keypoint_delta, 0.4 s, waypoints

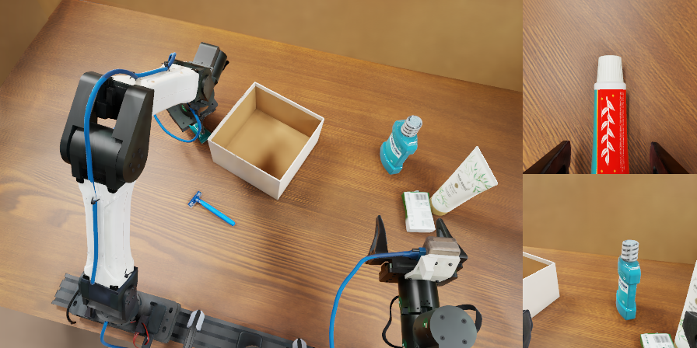R 251 621 200, 8 4 100, 100 -3 -8, 97. L -175 795 536, -31 88 34, 76 1 66, 52. Camera 823, 0 90 43, 100 -1 0

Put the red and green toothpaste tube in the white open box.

R500500500 L497509505501501496507502502
